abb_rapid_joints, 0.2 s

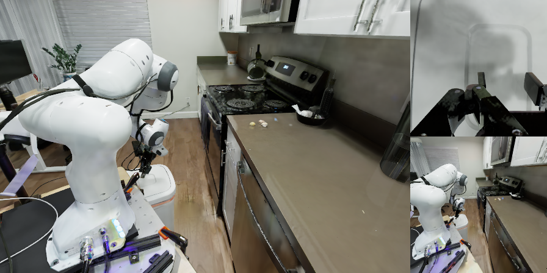R joints 32 66 20 -105 11 155 45, 251 456 -273, -43 13 -89, 23 97 3, 50. Camera -24 -484 458, 54 69 -47, 79 -62 0
MoveAbsJ [32.2,66.1,19.6,-105.0,11.2,155.2,45.2], vmax, fine, tool0;
g_MoveTo 49.7;

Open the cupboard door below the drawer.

MoveAbsJ [34.9,60.0,15.2,-109.8,11.0,157.2,48.1], vmax, fine, tool0;
g_MoveTo 49.8;
